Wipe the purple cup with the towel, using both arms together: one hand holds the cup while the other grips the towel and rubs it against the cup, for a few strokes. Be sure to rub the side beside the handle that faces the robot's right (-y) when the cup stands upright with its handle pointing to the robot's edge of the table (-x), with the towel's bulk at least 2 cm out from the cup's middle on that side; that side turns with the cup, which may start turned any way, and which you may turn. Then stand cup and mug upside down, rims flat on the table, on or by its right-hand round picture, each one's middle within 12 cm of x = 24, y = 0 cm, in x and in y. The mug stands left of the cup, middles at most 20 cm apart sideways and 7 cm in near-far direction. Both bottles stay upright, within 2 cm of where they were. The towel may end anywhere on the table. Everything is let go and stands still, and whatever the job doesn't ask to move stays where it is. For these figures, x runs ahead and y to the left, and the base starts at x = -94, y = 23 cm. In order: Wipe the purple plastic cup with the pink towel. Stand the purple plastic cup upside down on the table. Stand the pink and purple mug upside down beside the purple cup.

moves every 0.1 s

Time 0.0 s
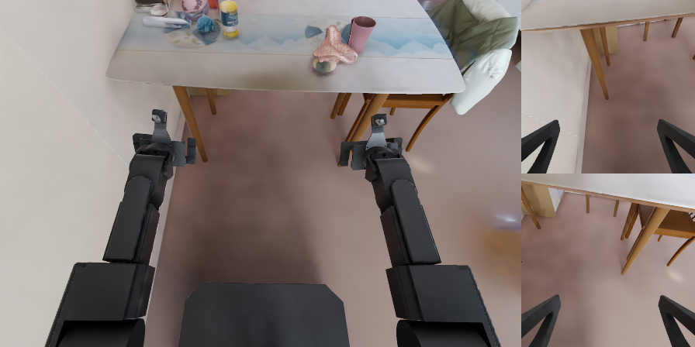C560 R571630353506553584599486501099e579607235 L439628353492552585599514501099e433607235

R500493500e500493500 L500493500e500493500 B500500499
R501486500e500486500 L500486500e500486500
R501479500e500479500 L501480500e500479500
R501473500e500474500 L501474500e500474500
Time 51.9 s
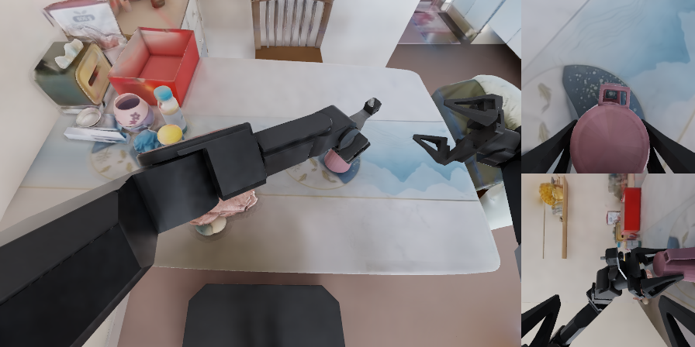C560 R583586331410500544500600500099e611583232 L555621341547582532557499418061e462568294

L503506498
L503501502
L503502501
L502502501
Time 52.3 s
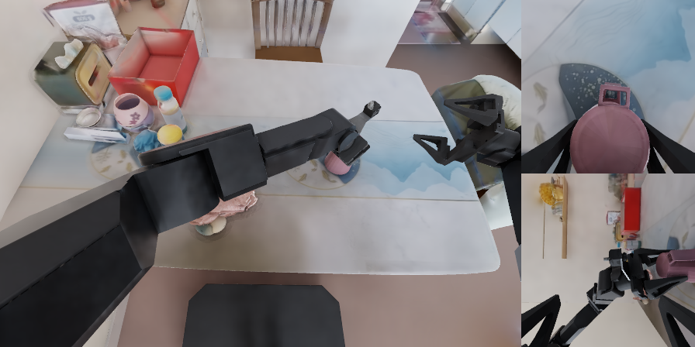C560 R583586331410500544500600500099e611583232 L556623340548582532557499418061e463568294

L502502501
L502502501500500501523
L501503501500500501523
L502501500500500500516
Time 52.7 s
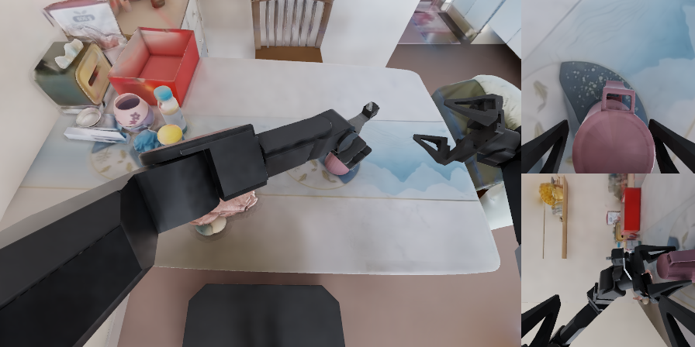C560 R583586331410500544500600500099e611583232 L555624340547582532557499418081e463568294

L504498499
L503498499
L502499500
hold
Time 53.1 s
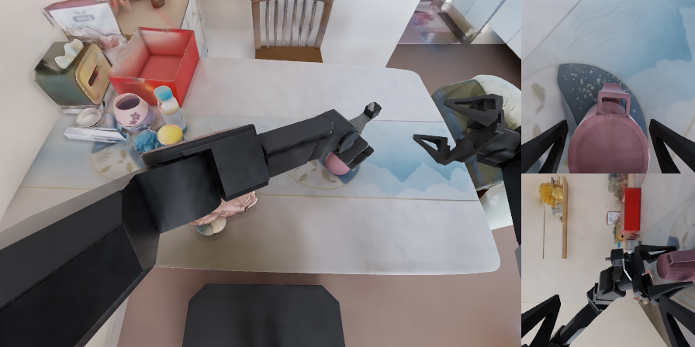C560 R583586331410500544500600500099e611583232 L556624340547582532557499418082e464568294

hold
hold
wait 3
L500475500500500500510
L500452500500500500510
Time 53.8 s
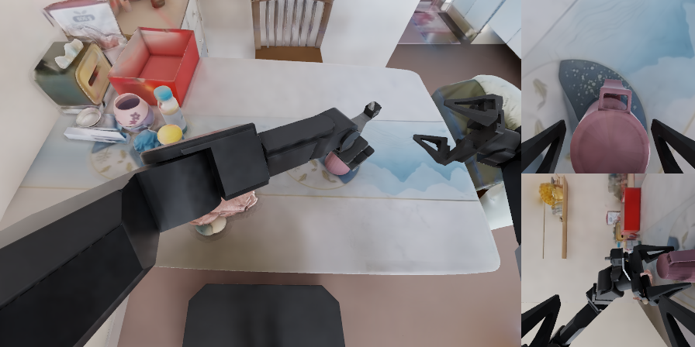C560 R583586331410500544500600500099e611583232 L556621339545584531557499418089e463567295

L492437502502499497513
L476440507503495497508
L461465507502493498505
L460481505502494497500
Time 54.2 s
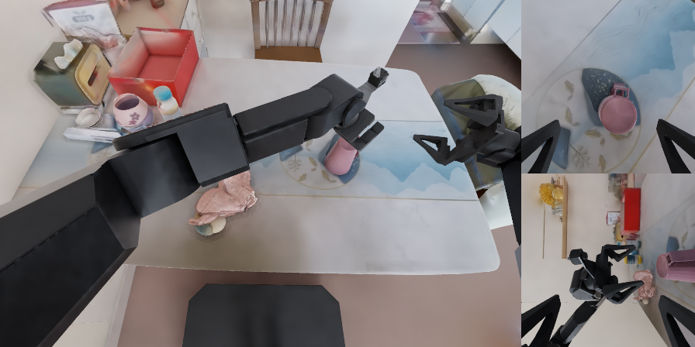C560 R583586331410500544500600500099e611583232 L548602341545582536562500422098e454564298

L460487504501494498500
L473493501500495499500
L473494500501495498500
L467493500500494498500
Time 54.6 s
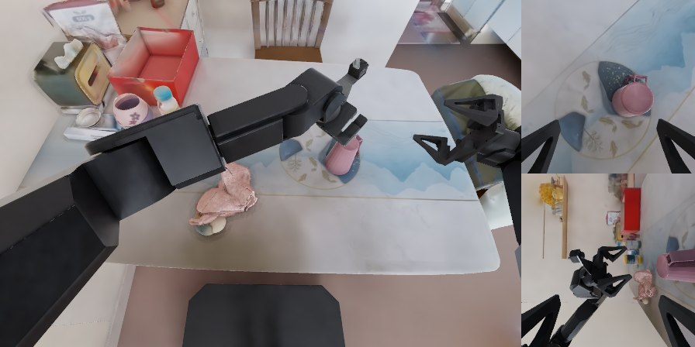C560 R583586331410500544500600500099e611583232 L538599342544581539567500426098e444565297

L456493502500493499500
L467495505501494499500
L471494502501495499500e478508489
L468492500500494498500
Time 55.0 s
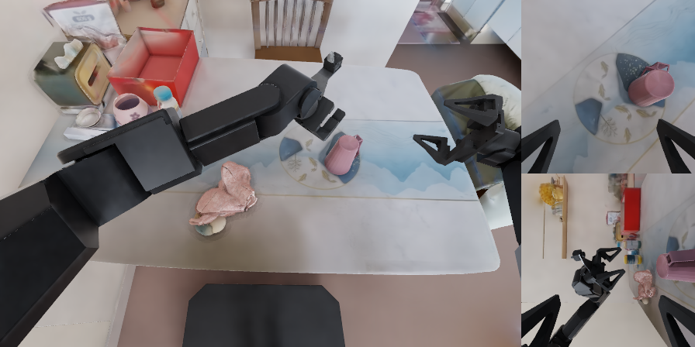C560 R583586331410500544500600500099e611583232 L527596343541580544572501431098e435566295

L460492500500492497500
L466495503501494499500
L469494502501495500500
L466492501500493499500
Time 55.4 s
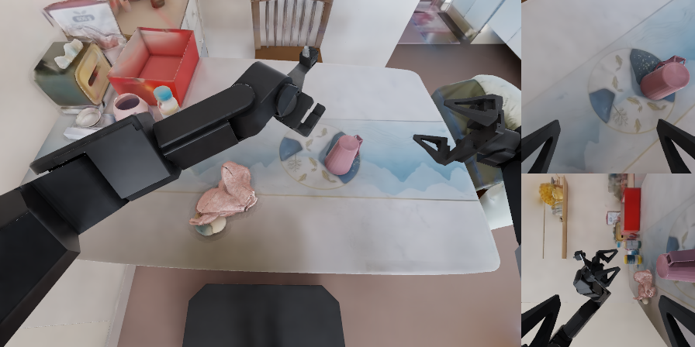C560 R583586331410500544500600500099e611583232 L515594344539579547577500436098e427567292

L458491503501492499500
L467496503501494500500
L469496502500495499500
L466494501500494499500
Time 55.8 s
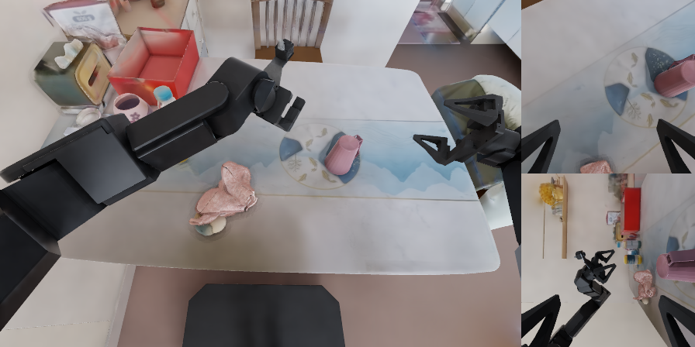C560 R583586331410500544500600500099e611583232 L504592345536579551582500442098e419567289

L455493503500492499500
L466496503500494500500
L470496502499494499500
L467495502499494499500
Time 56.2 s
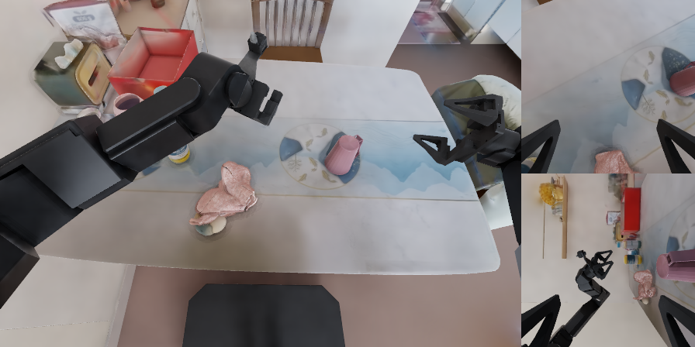C560 R583586331410500544500600500099e611583232 L493590347532578553586500449098e411565285

L457494504499492499500
L465497503499494500500
L469497502499495500500
L467496502499494499500
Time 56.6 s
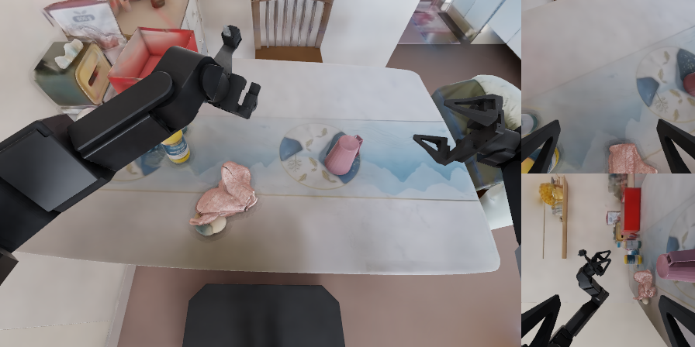C560 R583586331410500544500600500099e611583232 L481588349529579555589499455098e404564282

L456495505499492500500
L466498504499494500500
L469498504499495500500
L465499504498494500500
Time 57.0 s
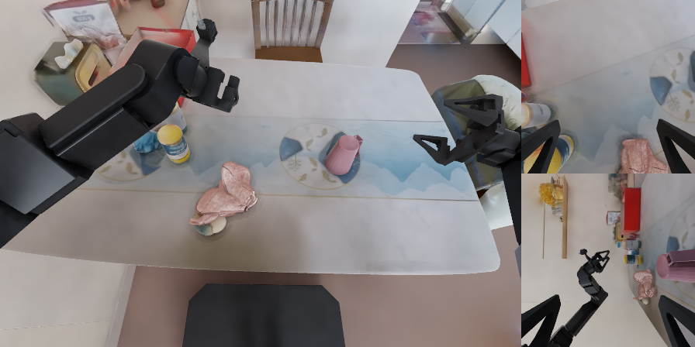C560 R583586331410500544500600500099e611583232 L471587351526579555592498460098e398562279

L453498507498491501500
L464500506498493501500
L467501506498494501500
L464500507497494500500
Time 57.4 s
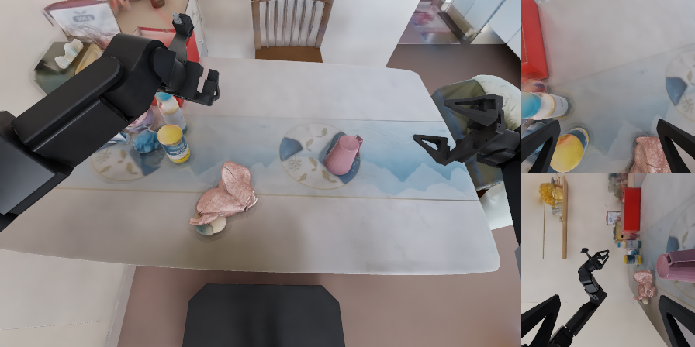C560 R583586331410500544500600500099e611583232 L460587354522581555594497467098e393559276

L451499510498491501500
L461499508499492501500
L466499507498494501500
L465498508497494500500
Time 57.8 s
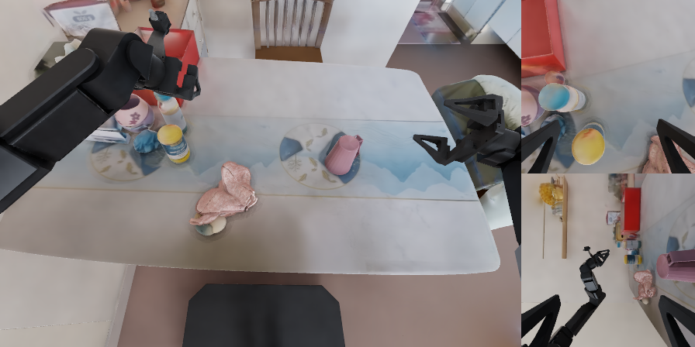C560 R583586331410500544500600500099e611583232 L449588356518583554596497473098e389557273

L452498512497491501500
L461495510499493501500
L464495509499493501500e492495493
L464497509498494500500
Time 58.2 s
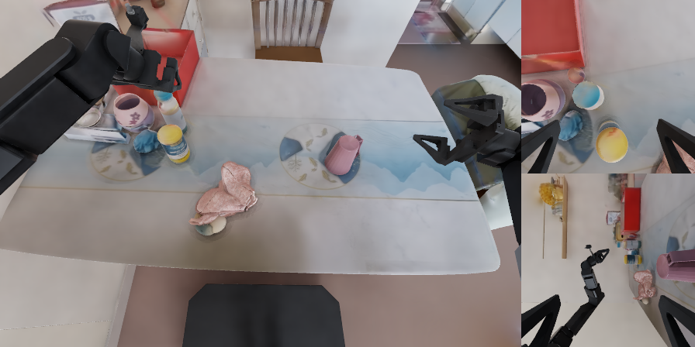C560 R583586331410500544500600500099e611583232 L437587360514584553598497480098e386554272

L455498511498491500500
L464498507498493501500
L463495508499493501500
L462494509498493500500
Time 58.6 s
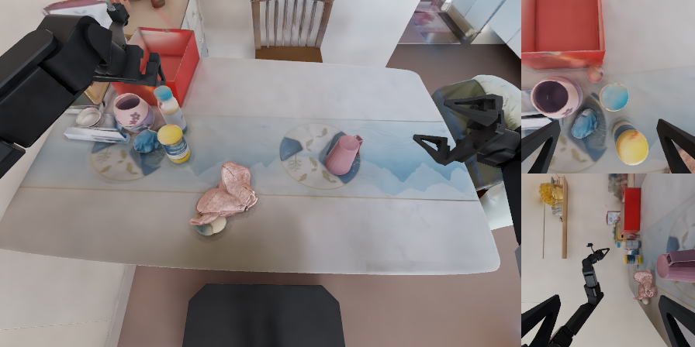C560 R583586331410500544500600500099e611583232 L427588364510586551599497486098e385552271

L452496511497491501500
L461495508499493501500
L464496507498493500500
L462499507497493500500
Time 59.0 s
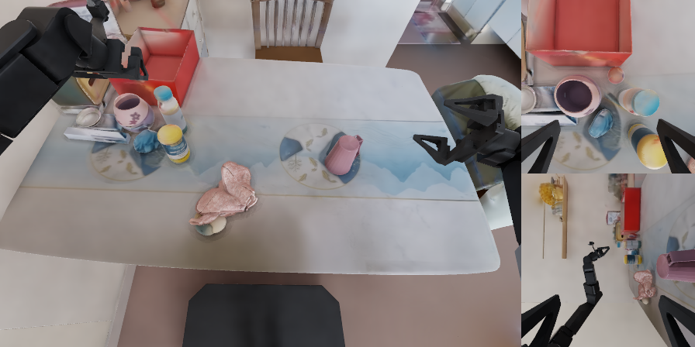C560 R583586331410500544500600500099e611583232 L417588367506587549600497492098e384550271

L453497511497491501500
L464497507498493500500
L467505507496493500500
L467514510493493500500
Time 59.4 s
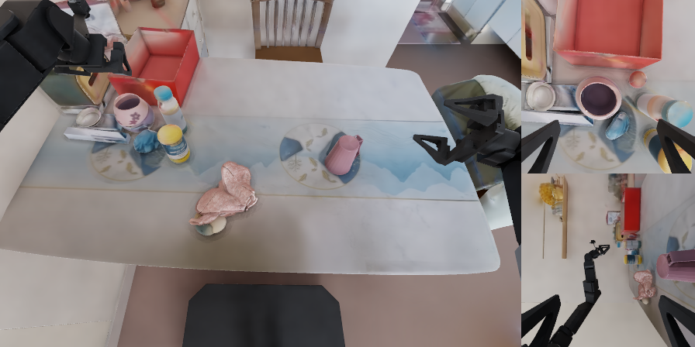C560 R583586331410500544500600500099e611583232 L403589371502589545600498500098e384547274

L468514511493492500500
L487522509492495500500
L498528505491497500500
L501528505492497500500
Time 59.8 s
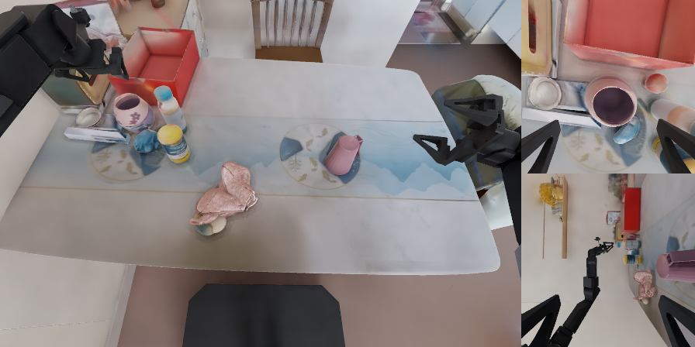C560 R583586331410500544500600500099e611583232 L399598375500593536600498506098e389546280

L498516502495498501500
L496511501496498501500
L497510502497499501500
L501511503496499500500
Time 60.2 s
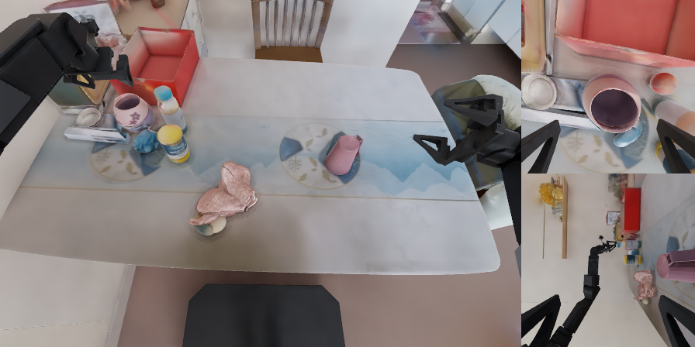C560 R583586331410500544500600500099e611583232 L398603376499595531600498508098e393546284

L503511502496500500500
L500508502
L498507500498499501500
L498508500497499501500
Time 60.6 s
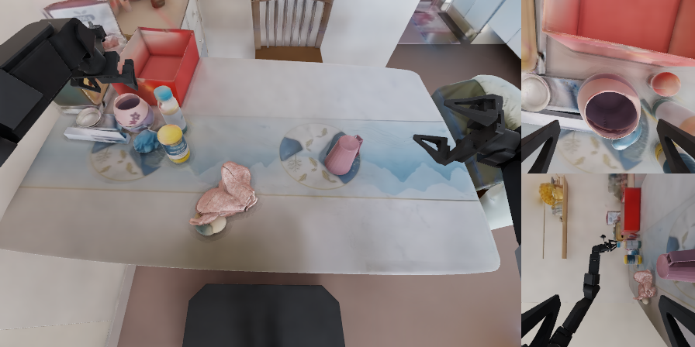C560 R583586331410500544500600500099e611583232 L399606377499596527600499508098e396546286

L500507501
L501504502
L499502500
L498501499
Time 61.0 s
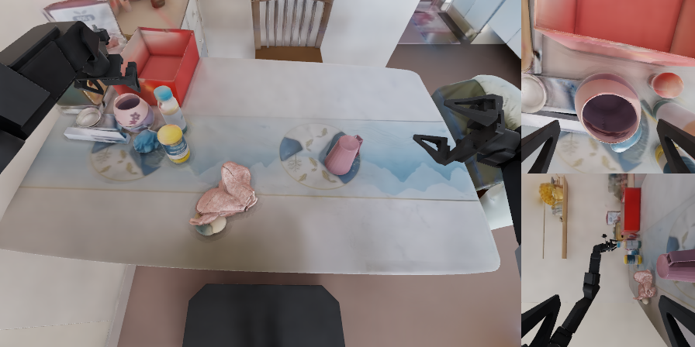C560 R583586331410500544500600500099e611583232 L400608377499597526600499508098e397546288

L498499500
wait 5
L500508499
L500515498
L501519496
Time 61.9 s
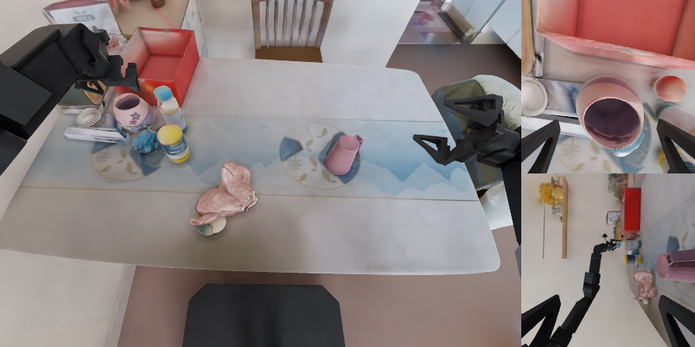C560 R583586331410500544500600500099e611583232 L399610378499596528600499508098e398546288

L502518495
L500516494
L500514495
L501513496
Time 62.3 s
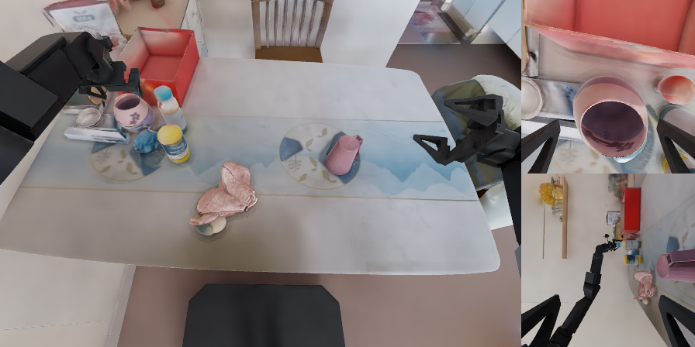C560 R583586331410500544500600500099e611583232 L399613378498596527600499508098e399547289

L502513496
L502514496
L501514496
L500512495
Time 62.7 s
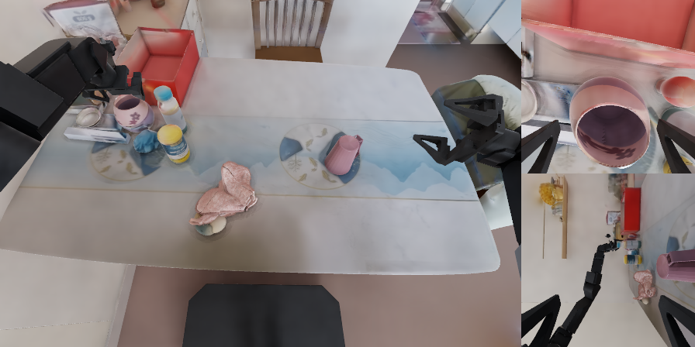C560 R583586331410500544500600500099e611583232 L400616378499596527600499508098e401548289

L500509496
L501507496
L501506496
L502504497
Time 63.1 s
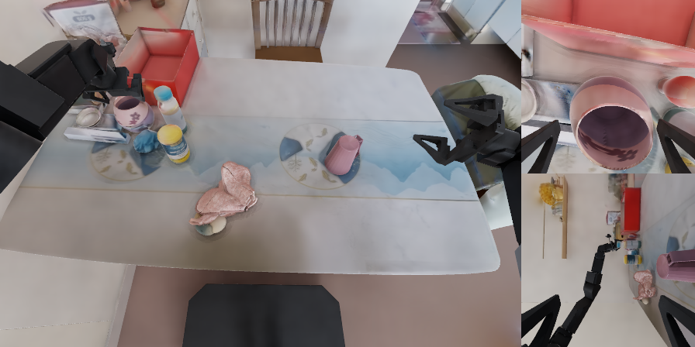C560 R583586331410500544500600500099e611583232 L399617378498596527600499508098e401548289

L502505497
L502505497
L502504497
L501502498
hold
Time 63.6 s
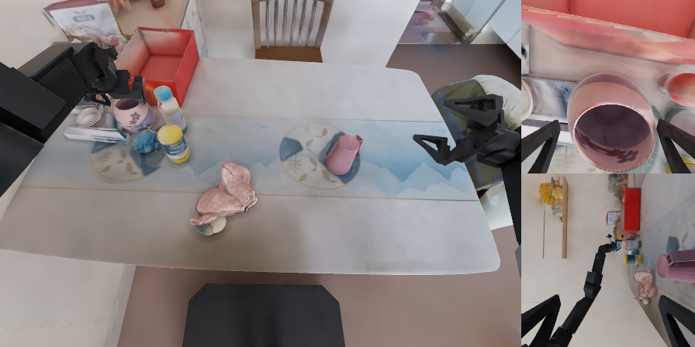C560 R583586331410500544500600500099e611583232 L399618377499597526600499508098e401549289

hold
L500499500499499500490
L500499500499499500490
L501498501500500500481
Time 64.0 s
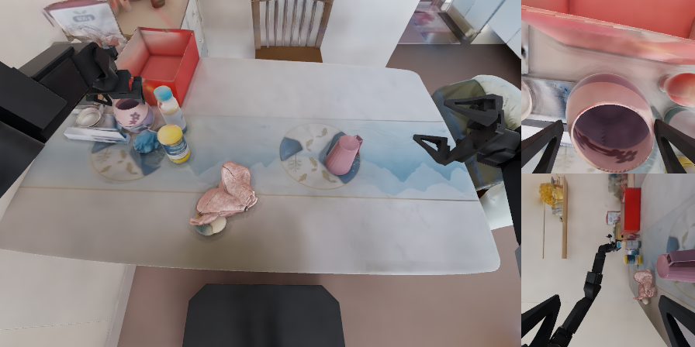C560 R583586331410500544500600500099e611583232 L400619377498597526600499508091e401549289

L500499500500500500481
L500498501500500500490
L500498501500500500490
R492499500500501500500 L498490500500500500490
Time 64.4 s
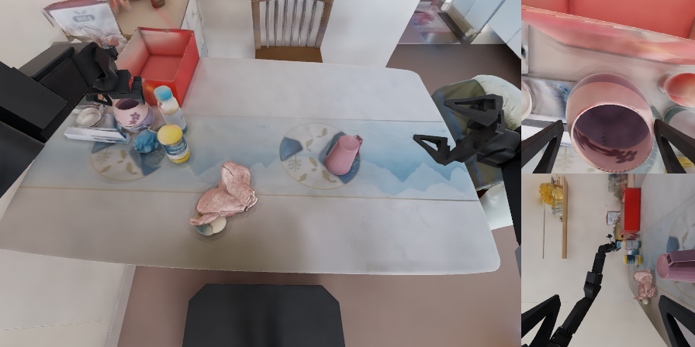C560 R584586331411500545500600500099e611583232 L400619377498597525600499509091e401549289

R485499499500503500500 L498480500
R478499496500503500500 L496467502
R475500494500502500500 L491457504
R476498495501501501500 L488452499505500499490
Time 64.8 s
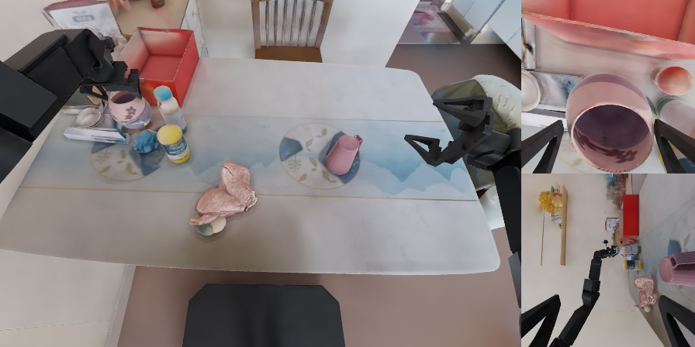C560 R578586331413501550500600499099e609586229 L400610375498597523600500508091e398547287

R479497496501502500500e484513493 L491451494507501498490
R483499497e485512495 L494462493506502498490
R484496497502501502500 L496471485505503498490
R487498498501502501500 L498471479506503496490
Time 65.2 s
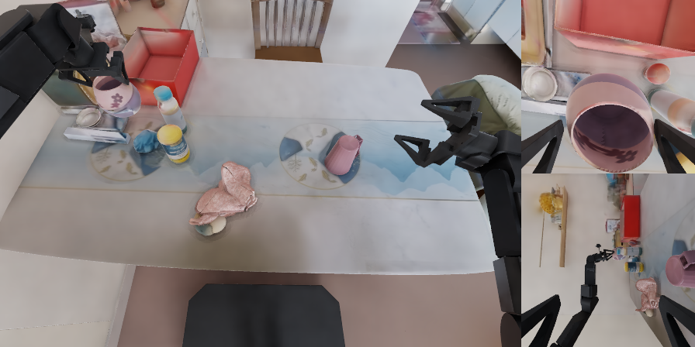C560 R572586331415501552501600500099e605589228 L399597372502596528600497505091e389545280

R486498496500502500500 L495466474508504497490
R489499496 L492472484507502499490
R488498497501501500500e488508496 L497472485507503498490
R487498499501502500500e485510496 L501469480507503496490
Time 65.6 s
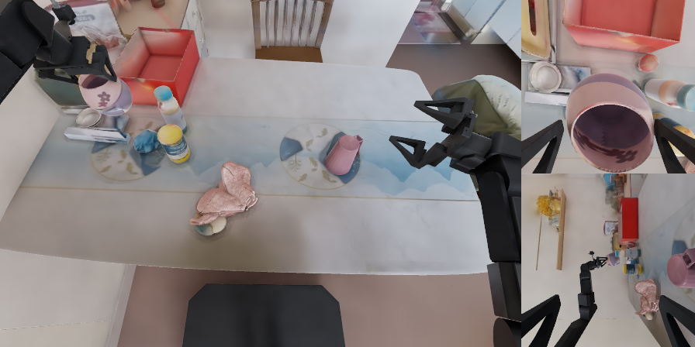C560 R569586330416502555502600499099e602591226 L399589364506593535600493501091e381544270

R483497497501502502500 L498465474508504497490e474484467
R489498497 L493472483506502499490e480481477
R490498497501502500500 L498473484507503500490
R488498498 L513473481509506497490
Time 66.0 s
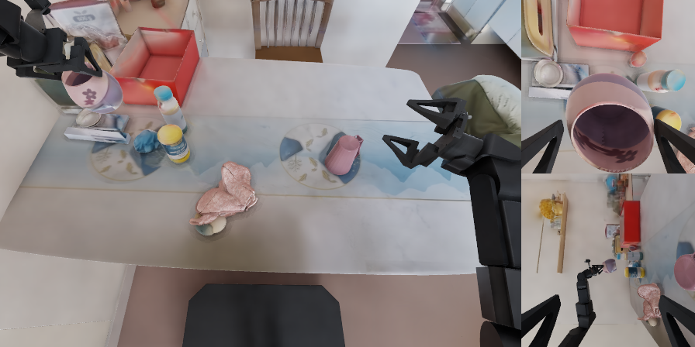C560 R565585330418501557501600500099e599593225 L399580357512590542599488497091e374540261

R483498495500502501500 L518469474510508496490
R489499497 L504476482507503498490
R488498496 L511478488509503498490
R487499498501502500500 L525481488511505496490
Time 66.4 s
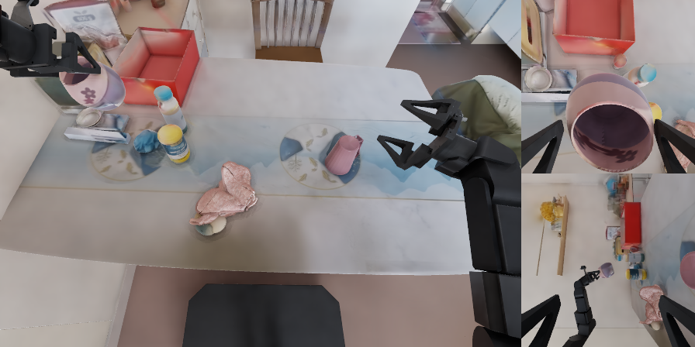C560 R562585330420501560501600500099e596595224 L405574351519584551598484490091e370540254

R483499497 L532482482511508495490
R480500495500501501500 L532484486511507496490
R482499496500502501500 L532485490511506496490
R482498496500501501500 L536488491511507495490
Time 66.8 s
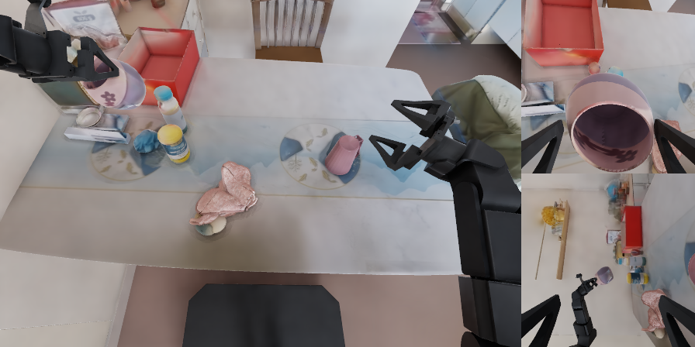C560 R557585330423500563500600500099e593596222 L418571347528575560596481479091e369542249

R486499496 L523490493507504497490
R487499497500501500500 L526492493506505497490
R486499497 L534490495510506495490
R481499495500501501500 L542492493511507494490
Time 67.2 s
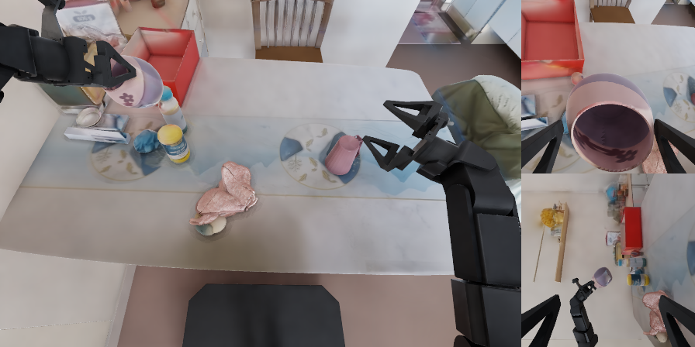C560 R553585330424501565501600500099e590598221 L429570345536566566593478471091e370545249

R486499496e486506497 L529494493507505496490
R487499496501500501500 L527492494507505496490
R487498498501502501500 L530489496510505496490
R486498497500503500500 L540491493510506495490
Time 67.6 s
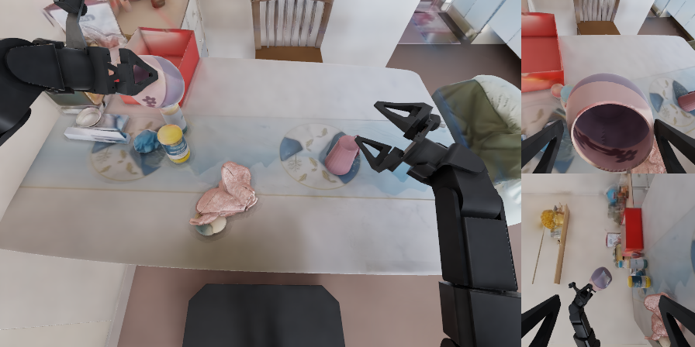C560 R550585329426501567501600500099e586600221 L440569344543557570590477463091e372550249

R488497496 L529493493506505496490e509518501
R486497496 L528494492506505496490e509517500
R486499497500501500500 L530492494510505495490
R483499497500502501500 L540490492511507494490
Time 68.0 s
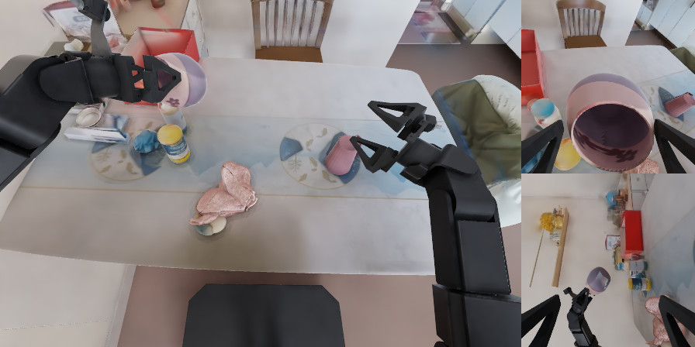C560 R546585329428501569501600500099e584601220 L452567342550547573587477455091e376557251

R486498496 L528494492506505496490
R487498496500501501500 L529497491506505496490
R487498497 L532496493509506496490
R481498495501501501500 L543497490509508494490
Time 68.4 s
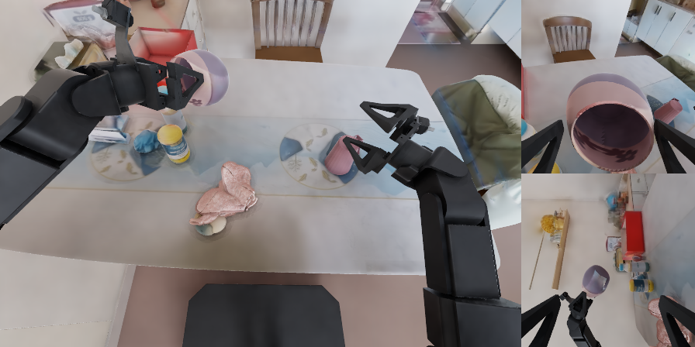C560 R542585329430501571501600500099e581602219 L463566341557536574582478447091e381563253

R486499496 L528498492505505496490
R487498496500501501500 L526500493506505496490
R486498497500502500500 L530500496511506495490
R482497496500501501500 L535506495508507494490
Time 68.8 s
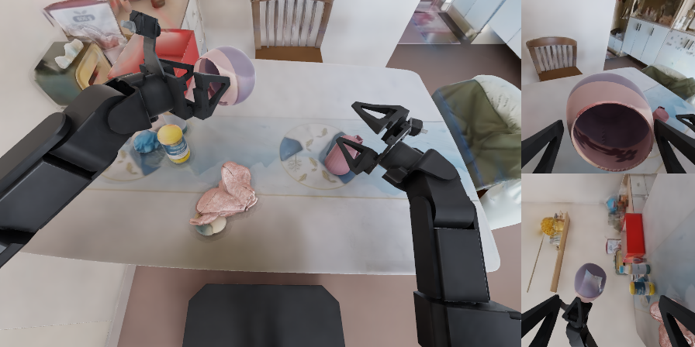C560 R538585328432500573501600500099e577603218 L476566338565522573576481438091e386570255

R481498496500502501500 L534513498507507494490e522523503
R482498496 L531512502510506494490e523521503
R482497495500501501500 L525513504507504495490
R483497496500502500500 L525516504508505496490
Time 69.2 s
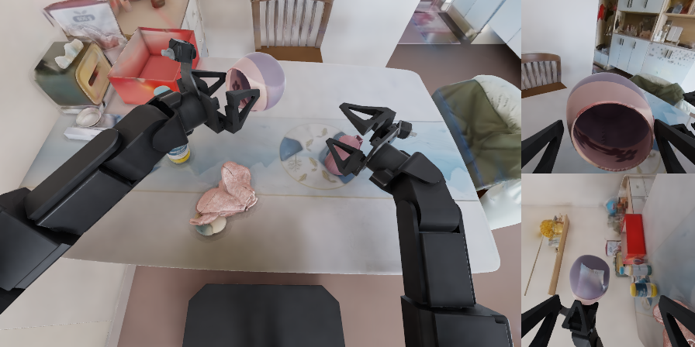C560 R533585328435501576501600500099e573604217 L489570338573506569568485429091e395577257

R482496496501503501500 L526515506511506494490
R483497496 L523517506506505495490
R483498495500501501500 L522518507506505496490
R485498497500502500500 L521512508510505496490
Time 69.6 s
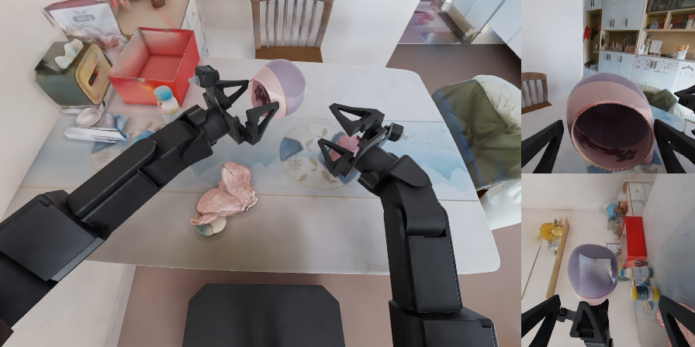C560 R528585328438501579501600500099e569605216 L499576339578491561561490421091e402581259

R483496496500501501500 L522513510508504496490
R488497497 L513508507504502498490
R491497497501501501500 L508506506503502499490
R492498497 L508502505506503497490
